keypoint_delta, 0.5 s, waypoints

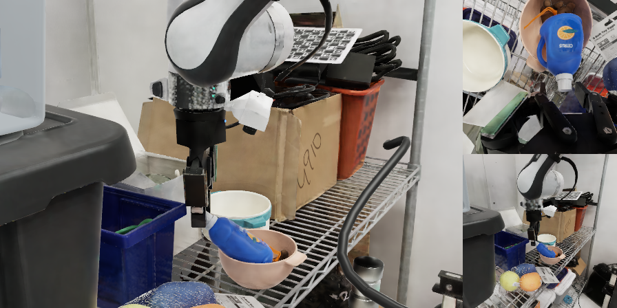R -45 347 799, 0 100 -1, -10 -1 -100, 48. Camera 451, 0 30 95, 100 0 0

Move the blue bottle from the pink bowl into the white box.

R503500495500502496497499496
